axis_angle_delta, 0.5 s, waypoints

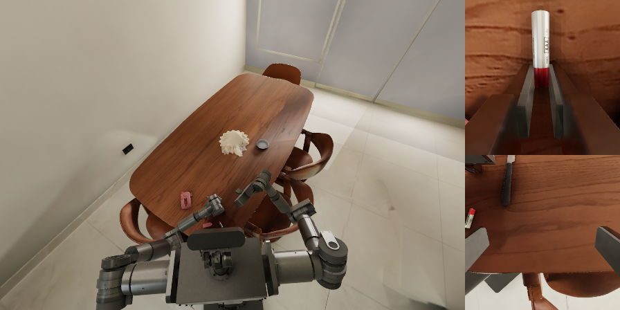R 430 -97 179, 26 29 -92, 74 -67 0, 79. L 418 104 17, 12 15 -98, 75 -66 -1, 9. Camera -106 -49 1295, 62 -2 -78, -6 -100 -3

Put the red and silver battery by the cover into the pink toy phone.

right position: -0.2 0.2 -0.2; rotation: -0.27 -0.19 0.94 0.6; gripper: 8.0
left position: 2.4 3.3 6.5; rotation: -0.95 -0.24 -0.18 0.3; gripper: 0.3
